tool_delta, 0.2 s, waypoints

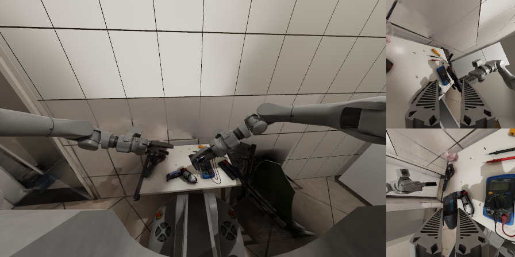R 17 458 446, -77 63 -7, 60 76 26, 42. L -131 424 495, 89 39 23, 45 -84 -31, 71. Base. Camera 607, 0 50 86, 100 -1 0

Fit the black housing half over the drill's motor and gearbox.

R501502509488496491495 L509488495508496513501 B500500500
